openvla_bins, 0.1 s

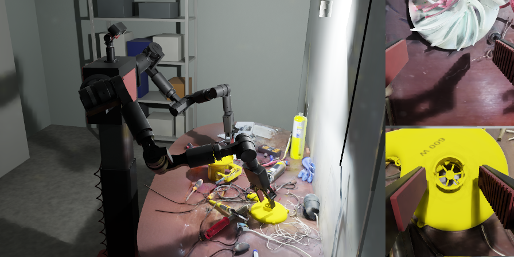R 313 310 1606, 36 75 56, 59 29 -75, 55. L 218 124 2174, 11 94 32, -28 34 -90, 84. Camera 904, 0 -94 -34

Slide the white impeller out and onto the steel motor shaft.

131 132 132 128 128 128 156 130 135 128 127 129 127 255
